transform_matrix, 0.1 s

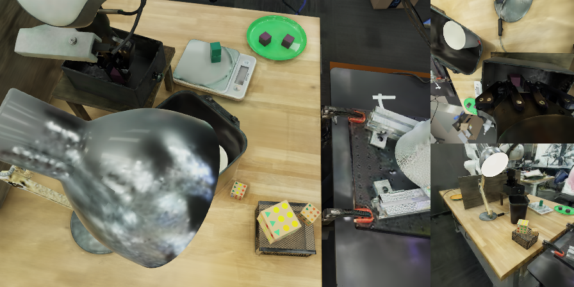R 680 -56 176, -18 2 -98, 97 -13 -18, 27. Camera 439 331 691, 4 -44 -90, -99 -13 2
matrix: 0.128 0.975 -0.182 0.680 0.992 -0.127 0.015 -0.056 -0.008 -0.183 -0.983 0.176; gripper: 0.027

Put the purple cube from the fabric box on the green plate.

matrix: 0.127 0.974 -0.186 0.679 0.992 -0.126 0.022 -0.054 -0.002 -0.187 -0.982 0.178; gripper: 0.000
